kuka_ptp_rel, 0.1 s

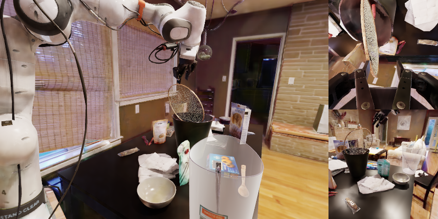R joints 0 7 -19 -90 38 108 72, 672 -73 516, 41 46 -78, -91 23 -34, 52. Camera -6 -596 531, 71 68 -20, 70 -72 2

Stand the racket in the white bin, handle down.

PTP_REL {A1 0.40, A2 0.65, A3 0.36, A4 0.93, A5 -0.16, A6 0.12, A7 -0.06}
GRIP(51.7)
